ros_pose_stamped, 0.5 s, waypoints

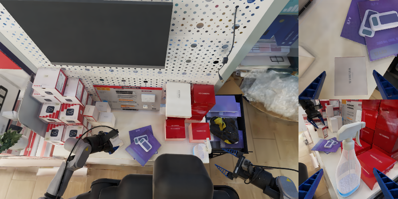R 199 -320 203, 48 83 -29, 87 -50 0, 91. L 280 281 105, 33 -43 -84, -80 -60 0, 83. Camera 78 55 1200, 41 2 -91, 5 -100 0
right_pose: {position: {x: 0.1992, y: -0.3202, z: 0.2027}, orientation: {x: -0.695, y: -0.403, z: -0.516, w: 0.297}}
right_gripper: {position: 0.0905}
left_pose: {position: {x: 0.2800, y: 0.2806, z: 0.1046}, orientation: {x: 0.858, y: -0.429, z: 0.253, w: 0.125}}
left_gripper: {position: 0.0834}

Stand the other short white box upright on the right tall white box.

right_pose: {position: {x: 0.1992, y: -0.3200, z: 0.2028}, orientation: {x: -0.695, y: -0.403, z: -0.516, w: 0.297}}
left_pose: {position: {x: 0.2874, y: 0.2681, z: 0.0829}, orientation: {x: 0.858, y: -0.429, z: 0.253, w: 0.126}}
left_gripper: {position: 0.0838}
